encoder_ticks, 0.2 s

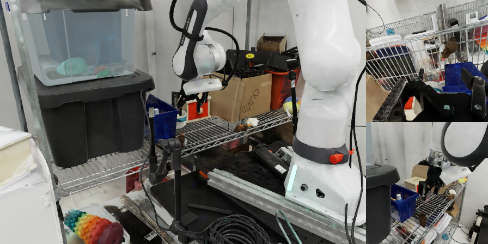R joints 29 22 -24 -137 5 171 13, 564 21 148, 25 -9 -96, 17 98 -5, 73. Camera -428 650 569, 80 -48 -37, -52 -85 -1
2382,2294,1772,492,2100,3991,2195,73

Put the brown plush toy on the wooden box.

2475,2368,1720,520,2096,4012,2301,73
